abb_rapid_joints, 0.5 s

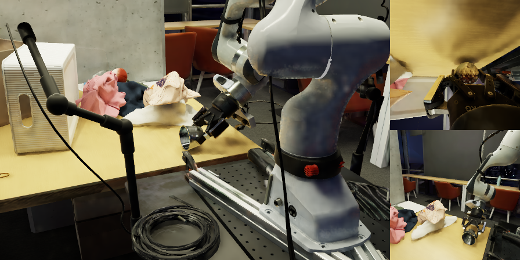R joints -14 35 3 -126 59 122 -157, 464 74 38, -8 77 -63, -100 -10 0, 70. Camera -582 444 515, 87 -31 -38, -34 -94 0
MoveAbsJ [-13.8,34.7,2.9,-125.6,58.9,122.4,-156.7], vmax, fine, tool0;
g_MoveTo 70.1;

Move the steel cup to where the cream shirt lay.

MoveAbsJ [-16.8,35.4,5.6,-124.9,57.8,122.6,-156.1], vmax, fine, tool0;
g_MoveTo 30.4;
